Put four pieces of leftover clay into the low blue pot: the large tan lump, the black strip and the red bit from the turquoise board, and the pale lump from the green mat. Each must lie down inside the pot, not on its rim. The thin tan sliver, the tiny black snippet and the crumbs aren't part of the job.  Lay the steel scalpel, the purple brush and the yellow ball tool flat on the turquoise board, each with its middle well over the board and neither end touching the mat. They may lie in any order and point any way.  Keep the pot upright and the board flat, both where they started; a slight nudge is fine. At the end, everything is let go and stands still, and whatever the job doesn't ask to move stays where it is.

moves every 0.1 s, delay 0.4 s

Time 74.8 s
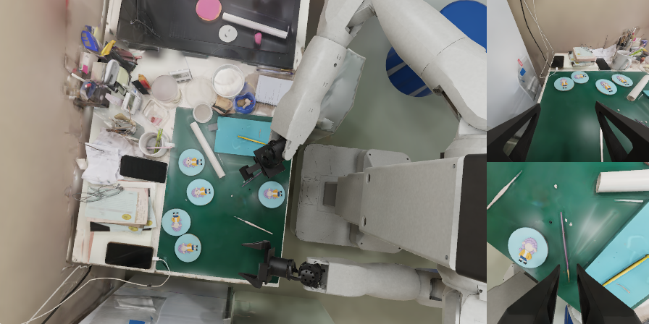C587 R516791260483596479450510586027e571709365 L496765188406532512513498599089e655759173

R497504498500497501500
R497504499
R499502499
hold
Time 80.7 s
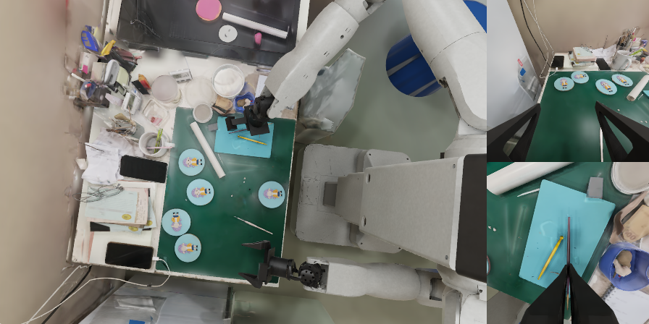C587 R505793296478597486479510597004e587702377 L496765188406532512513498599089e655759173

R498506501
R498506502
R498506500
R498506500
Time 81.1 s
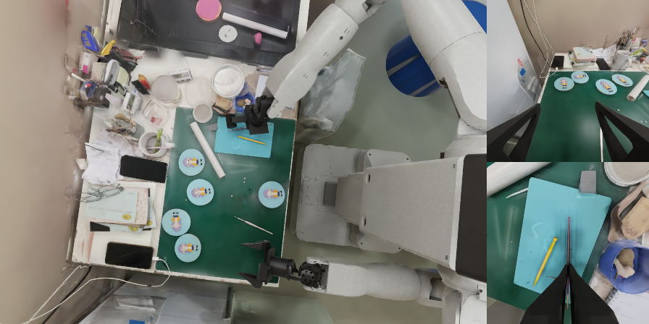C587 R505796297477597487485510598004e587703377 L496765188406532512513498599089e655759173

R498505501
R499503501
R499501501
R498501501
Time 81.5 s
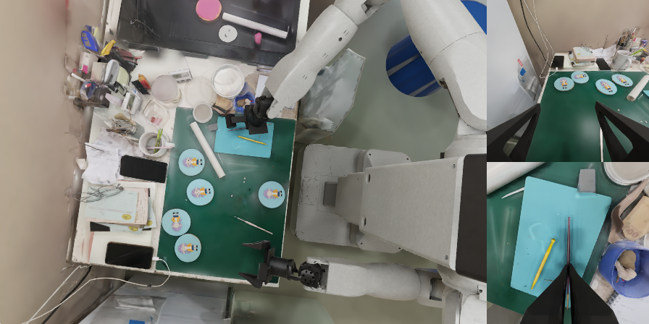C587 R504798298477596487485509598004e587704376 L496765188406532512513498599089e655759173

R498501501
R498501501
hold
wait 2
R500500500500500500510 L502503503500501495460
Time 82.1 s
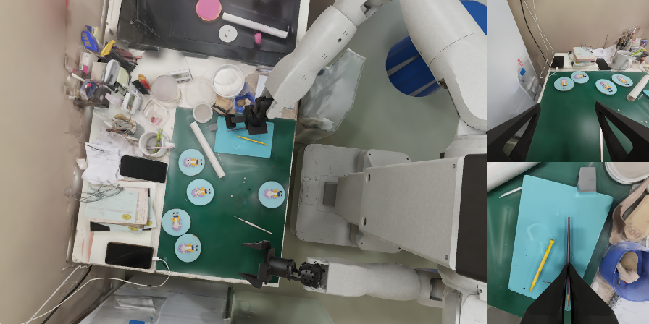C587 R504799298477596487485509598004e587704376 L496765188406532512513498599089e655759173

R500500500500500500510 L503506506501502489460
R500491501500500500507 L505508509501503485460
R500482501 L504506513501505484476
R505474509497500499528 L505508514501505484492e482507490
R506468518494500498528 L506510514500505485500e482506489
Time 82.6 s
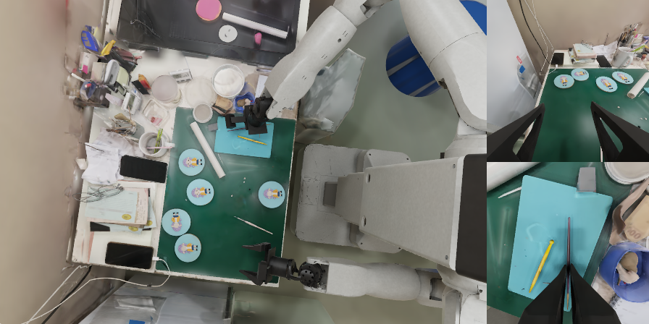C587 R504799298476596487485509598009e587704376 L497768188408538513513498599064e654759173

R504477520496501499517 L503505508499503491500
R508484526497501499500 L501503505500502494500
R514486526494500498500 L502505506500502493500
R517485530493501498500 L503506507500503493500
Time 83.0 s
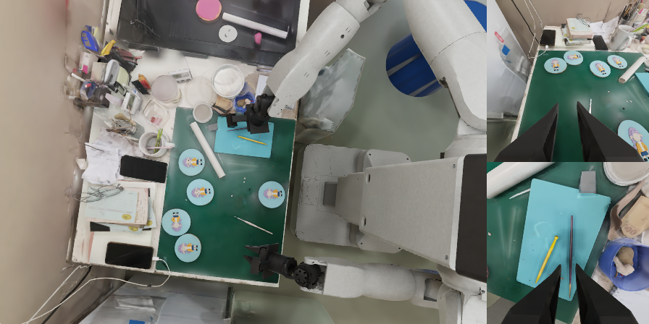C587 R506793298478596484485513598031e589701378 L500772193421558519518492598030e650761172

R515487539496502500500 L504508507498505491500e465491406
R515487538498501503500 L506510505496505489500e455486401
R516489534499501503500 L507512506496506487500e446480400
R517489533502501504500 L510516511495508483500e435475399
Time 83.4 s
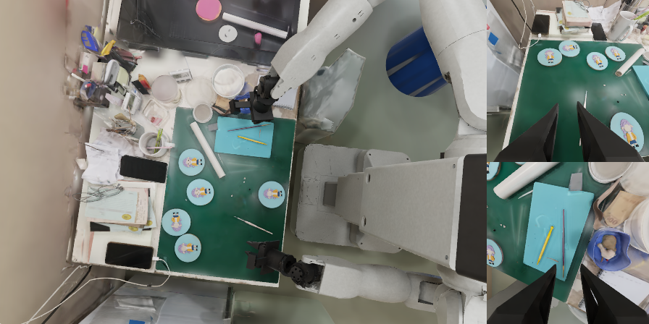C587 R510786306480595475486522596039e598694383 L501774197427565522519489598030e645762167

R517489535505501506500 L511520510493508481500e425471403
R516489528505501505500 L511520507492508481500e425470414
R516490529506501505500 L512523508490509479500e416467419
R515492527506500505500 L512524507488510477500e411465428
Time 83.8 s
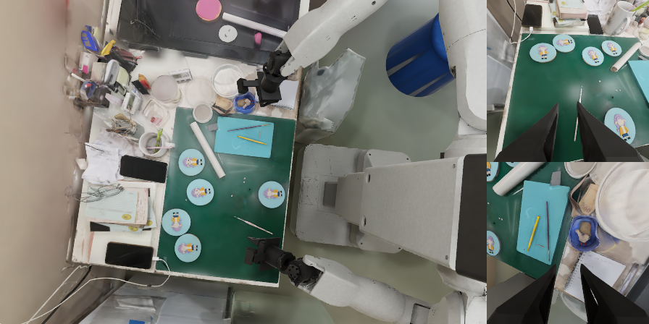C587 R515782320477594473486524596039e610686388 L502775200433570524522488597030e637760147

R512495516503500503500 L509520502489508481500e422467440
R507498509 L505516497489507485500e433472456
R502499501 L501513494489506488500e444476469
R501499498 L498509496491504492500e457482480
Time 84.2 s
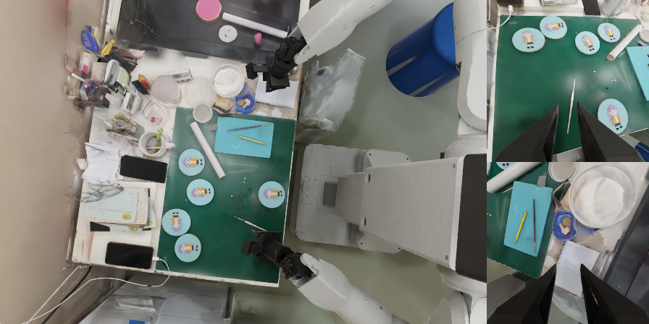C587 R520778331469593480485516598039e620680390 L505779205446580527527486595030e622755129

R500499498 L496504498494503495500e459477477
R500499498 L496502500495502497500
L495502496494502496500
L492502494492501496500e392407459
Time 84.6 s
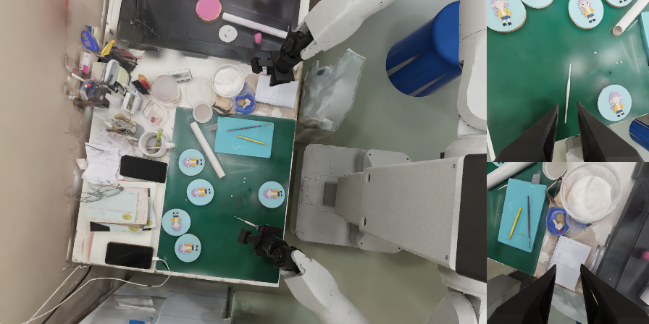C587 R522777335467593482485514598039e625677391 L509786207463590522533491594030e603748116

L493504494491501494500e386402468
L495509492489502492500e379395476
L497513487486502490500e377391483
L494514481486500490500e385394485
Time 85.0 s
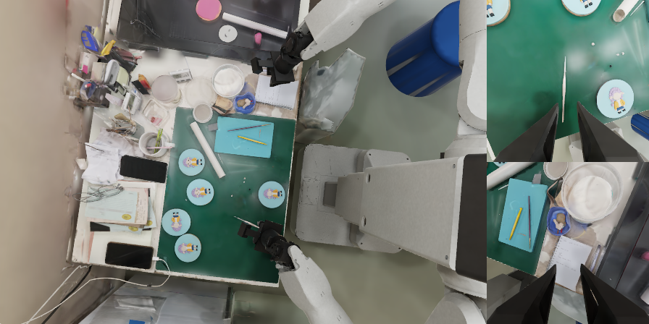C587 R522777335468593482485514598039e625677391 L511788210468593521537492593030e588739109

L492516475483500489500e385392491
L491518471481500488500e384389497
L490520468480500488500e385389503
L489520464480499489500e397398503
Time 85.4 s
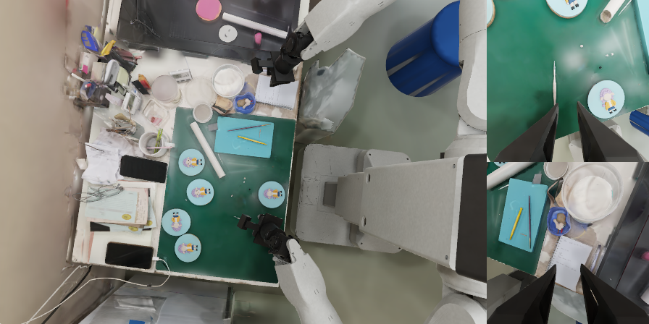C587 R522777335468593482485514598039e625677391 L511787216471593522541491591030e576733107

L486520461481498490500e410407503
L485518458482497492500e420414502
L483516457483496493500e431421501
L483513458484496495500e441429500
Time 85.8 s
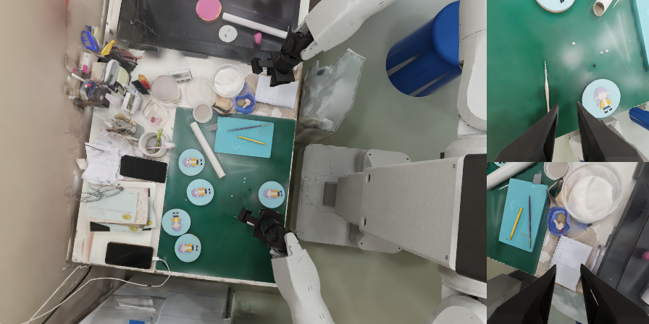C587 R522777335468593482485514598039e624677391 L513789219476595521544491589030e565726107

L482510460486496496500e450437500
L482507463488496497500e459446499
L483504468490496498500e468455499
L484501474492496499500e476465499
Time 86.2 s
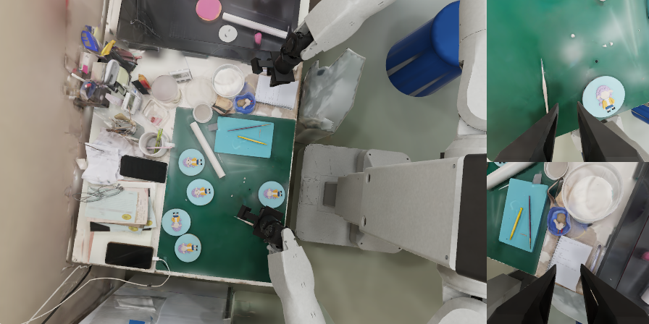C587 R522777334468593482485514598039e624677391 L514791219480597517545494589030e555718108

L485498481495497500500e484475499
L487496489497498501500e491485499
L491496496
L497498500
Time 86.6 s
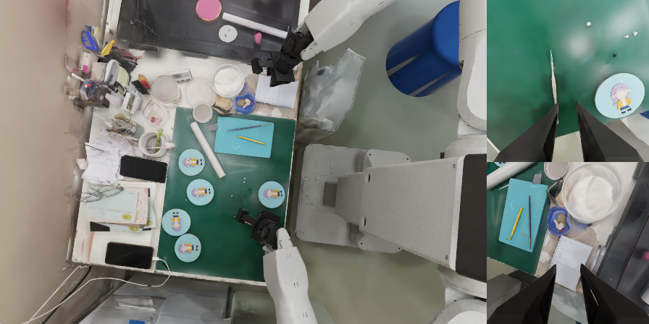C587 R522777334468593482485514598039e624677391 L513794213484598509544499590030e546709108

hold
hold
hold
hold
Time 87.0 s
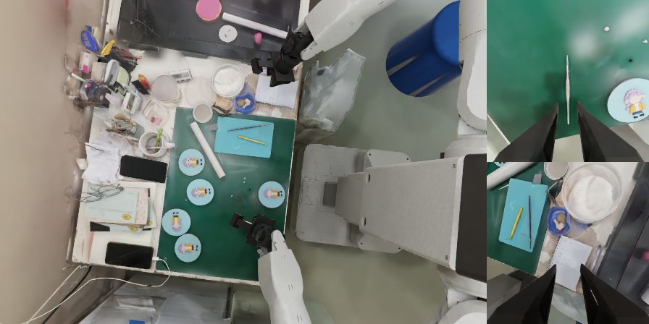C587 R522777334468593482485514598039e624677391 L508793209483598505542503591030e542703108

L498507501500500500490
L495513501499501501490
L494516501498501501495e504516507
L497515503498502501500e505519507
L503514502
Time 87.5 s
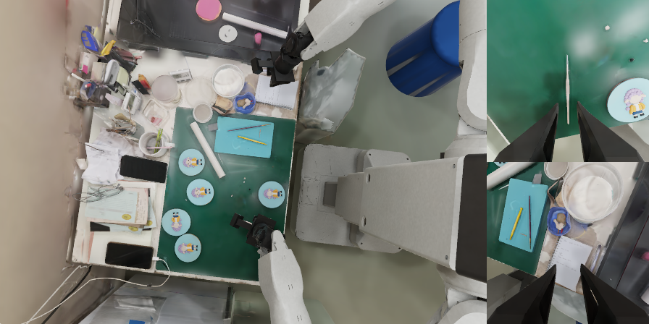C587 R522777334468593482485514598040e624677391 L509794209483598505542503591028e543703108

L505512500
L500505501
L498503501e505509501
L499503501e506509500
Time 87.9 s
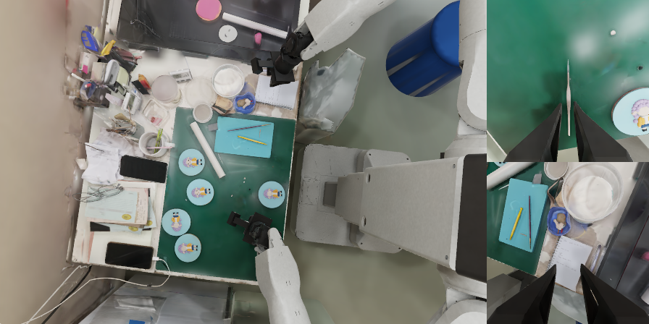C587 R522777334468593482485514598040e624677391 L506798210482598504542504590019e543707110

L503505499
L505505498
L501502499
L499501499500500500487
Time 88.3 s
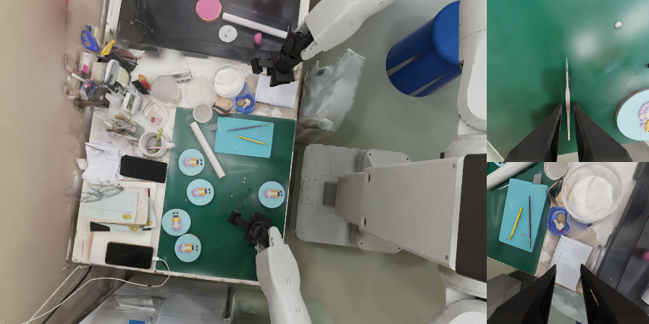C587 R522777334468593482485514598040e624677391 L506800210481598504543505590019e544709111

L499501499500500500487
L500500499499500500494
hold
Le501502500
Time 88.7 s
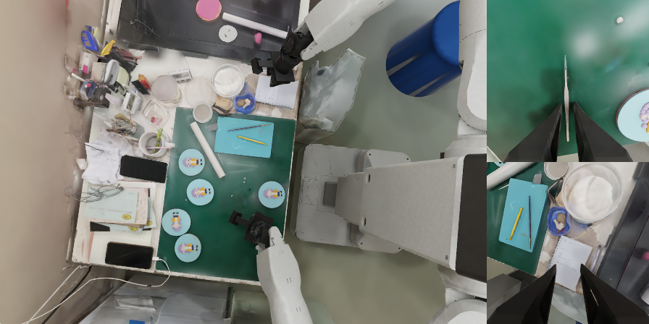C587 R522777334468593482485514598040e624677391 L507801210482598503543505590016e545711111

Le503503500
L500494501e500498498
L500488501501500499500e498493497
L497478508502500499500e489483499
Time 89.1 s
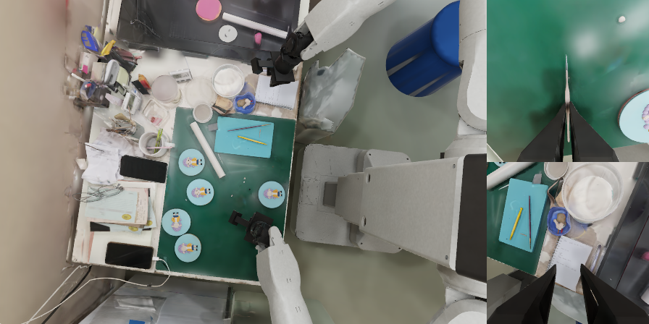C587 R522777334468593482485514598040e624677391 L507802210482598503543506590006e544710111

L496471515503500500500
L495478511
L491485508
L495495503
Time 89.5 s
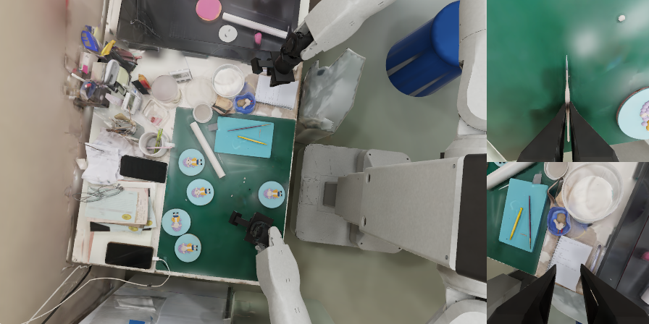C587 R522777334468593482485514598040e624677391 L508800210484599503543504590006e543708111

L502502499
L502502499
hold
hold
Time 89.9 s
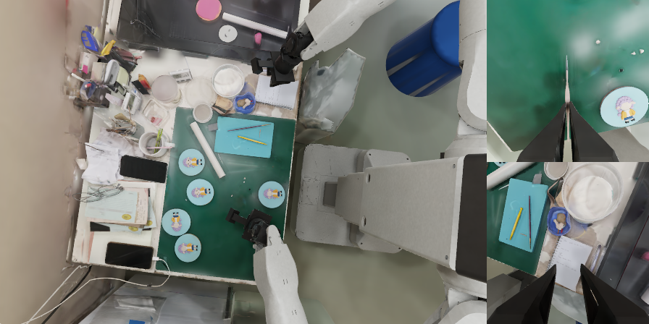C587 R522777334468593482485514598040e624677391 L506793214483598505543502590006e539703111

hold
hold
L498495507
L497490514502500500500
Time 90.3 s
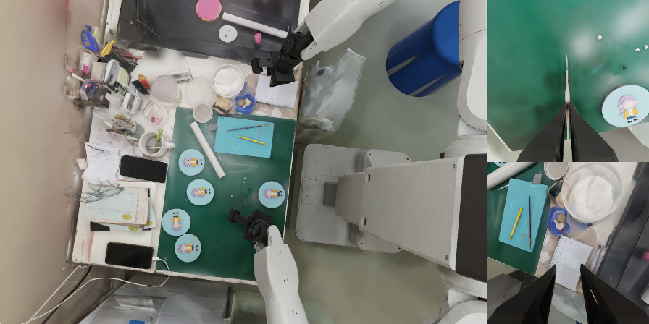C587 R522777334468593482485514598040e624677391 L506794213484599505543503590006e539702112

L492487529503501500500e482495518
L488488538503501501500
L494493531
L494496531502501500500
L493500531
L491501535502500499500
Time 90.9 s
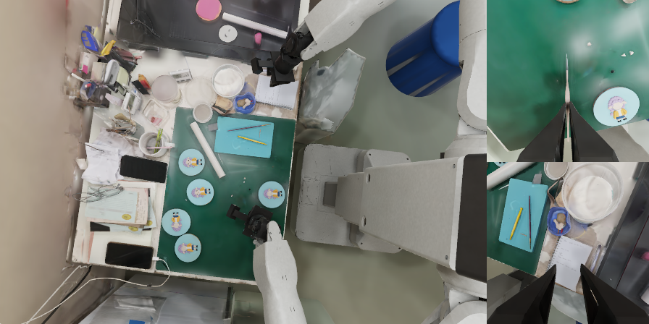C587 R522777334468593482485514598040e624677391 L506791219484598507543501590006e535701115

L493497541
L492497540503500500500
L492498539502500500507
L493499538502501499500
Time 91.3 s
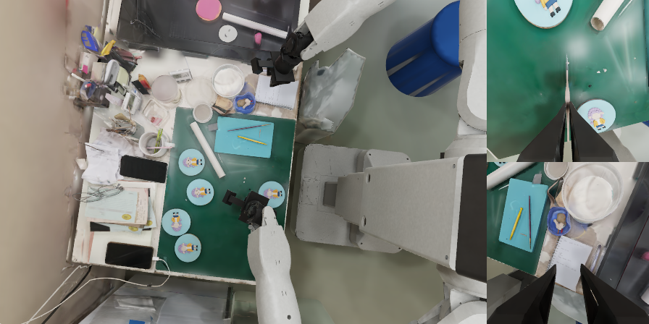C587 R522777334468593482485514598040e624677391 L503791231484598509543499590006e528701125

L494500540
L493499538502501499500
L494499539e494512531
L495500539502501499500e496513531
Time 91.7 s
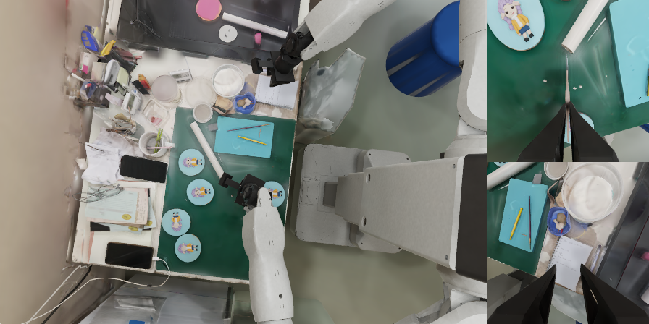C587 R522777334468593482485514598040e624677391 L500790245485598512543496590006e522703137

L497502538502501499500
L498503537502501498500
L496502538
L496501535502501498500e501514530
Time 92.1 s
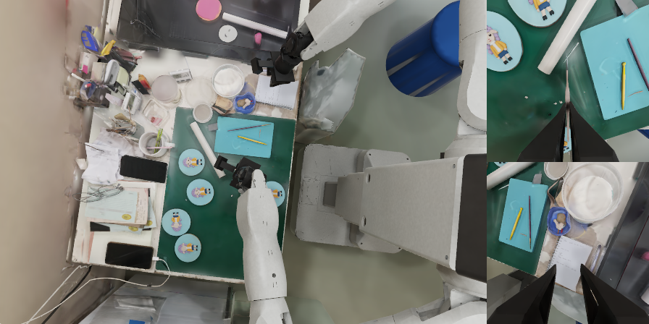C587 R522777334468593482485514598040e624677391 L496789259485598514544494590006e519705149

L498502533e503515528
L500508525500501498500
L501513518498501498500
L501506513
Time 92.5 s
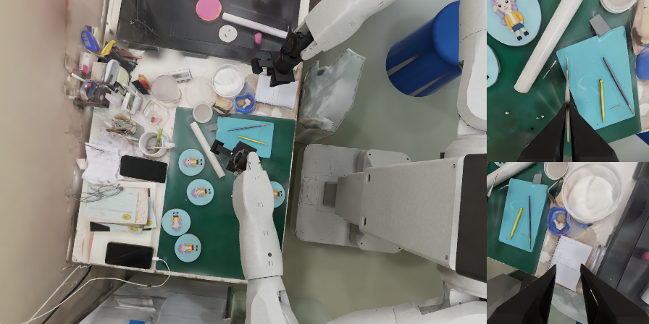C587 R522777334468593482485514598040e624677391 L493790273486598516544491589006e517709160

L502507508499501499500
L501509503
L500511502
L502508501499501499500e506511504
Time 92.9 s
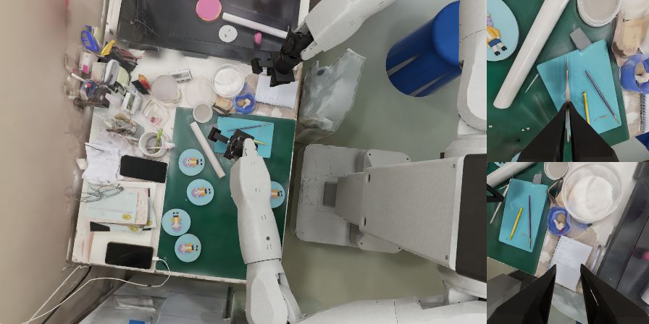C587 R522777334468593482485514598040e624677391 L492792282487598517545491589006e518712169

L503508502e507513503
L504509502
L503508501
L502506500
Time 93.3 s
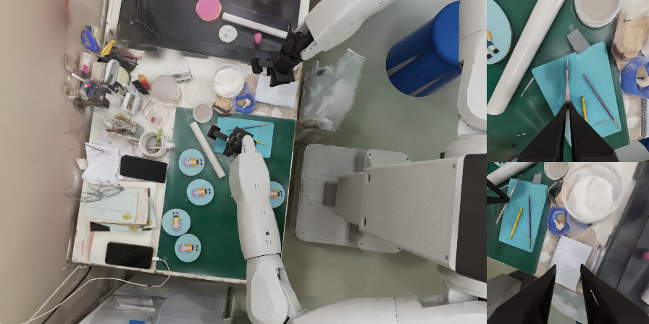C587 R522777334468593482485514598040e624677391 L491794283488598516545491589006e518714172

L501506500
L501505501e506510501
L502503501e506509501
L504503501
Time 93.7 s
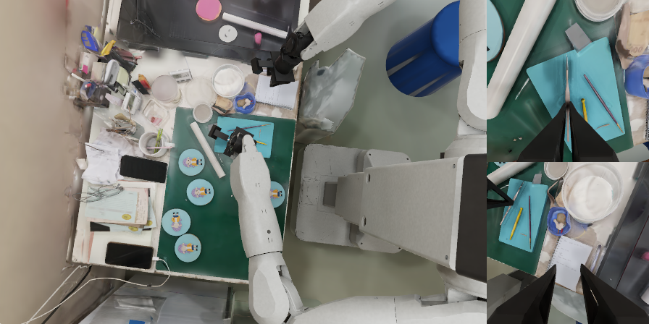C587 R522777334468593482485514598040e624677391 L492797284488598516545491589006e520717172

L503502499
hold
hold
hold
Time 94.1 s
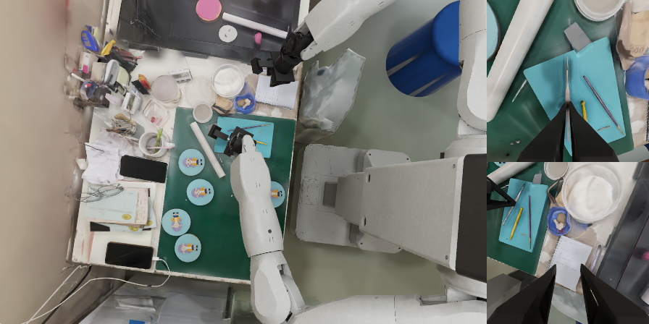C587 R522777334468593482485514598040e624677391 L492798284489598516545491589006e522719173

L500500500500500500514
L500500500500500500510
L500500500500500500505
hold
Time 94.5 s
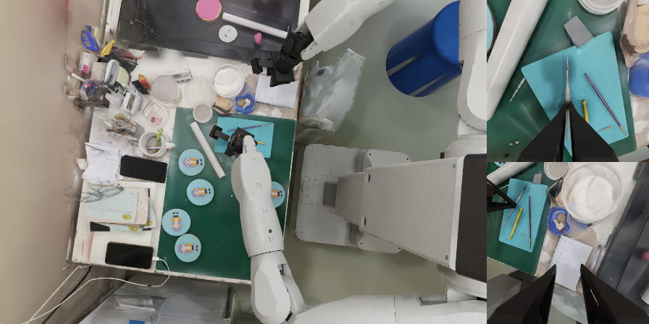C587 R522777334468593482485514598040e624677391 L493799284489598516546491589006e522720173

hold
hold
L500493500
L501486500
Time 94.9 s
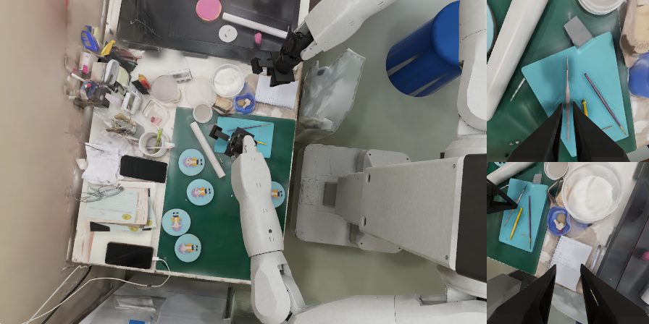C587 R522777334468593482485514598040e624677391 L493799284489598516546491589016e522719172

L500473498503501503525
L500464497505502506525
L504463488507503507515
L508465482508503508500
L511471480508503507500e507499459
L511477482507503505500e509501464
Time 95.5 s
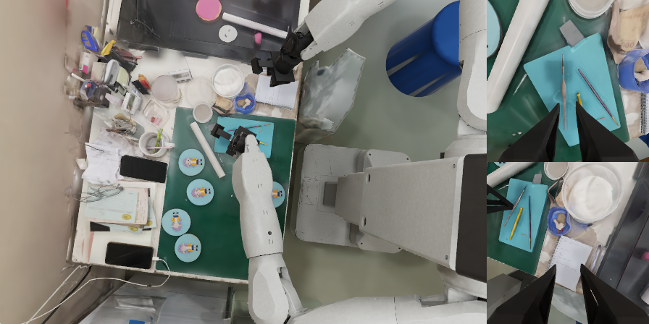C587 R522777334468593482485514598040e624677391 L494792284488598518547490588032e519715170

L508490489504502502500
L505501493
L501502499
L501501501
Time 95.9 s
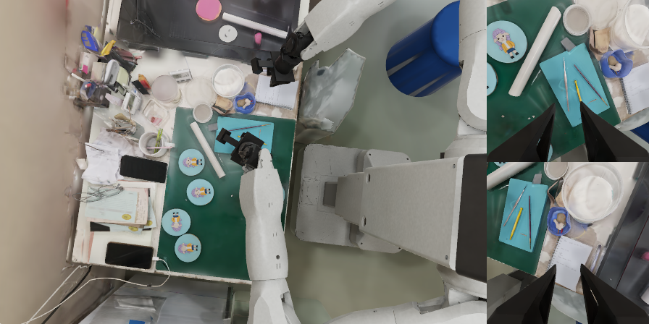C587 R522777334468593482485514598040e624677391 L497778279478593529552486584040e519711158

hold
hold
hold
hold
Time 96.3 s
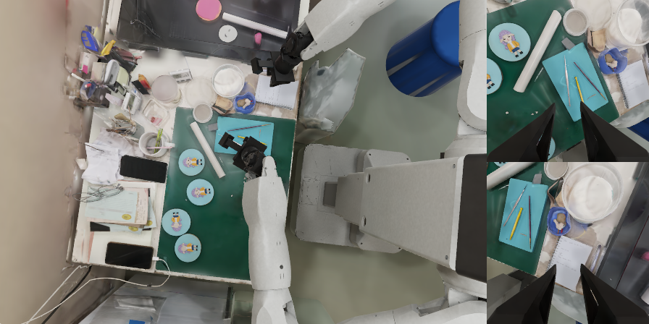C587 R522777334468593482485514598040e624677391 L498776277478593531554485583040e520711153

hold
hold
hold
hold
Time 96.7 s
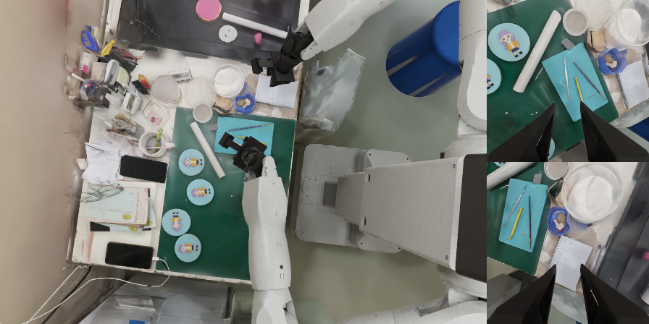C587 R522777334468593482485514598040e624677391 L498776277478592531554485583040e520711153

hold
hold
hold
hold
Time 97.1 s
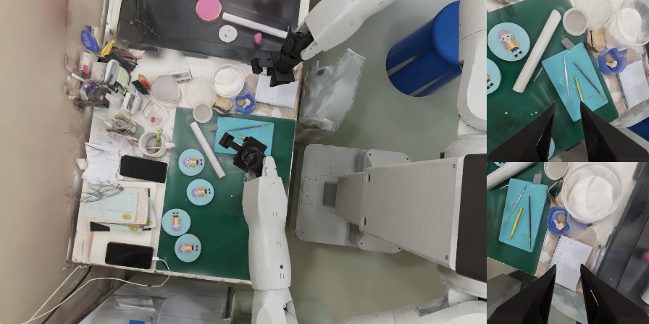C587 R522777334468593482485514598040e624677391 L498776277478592531554485583040e520711153

hold
hold
hold
hold
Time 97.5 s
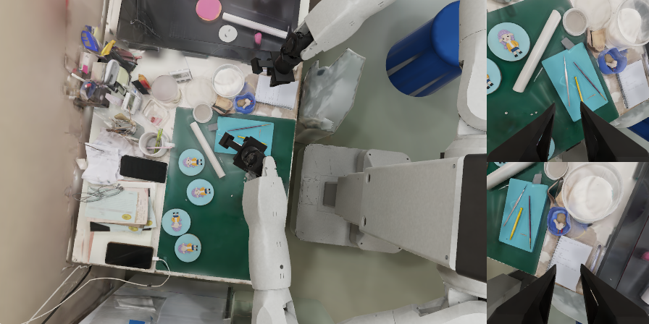C587 R522777334468593482485514598040e624677391 L498776277478592531554485583040e520711153

done
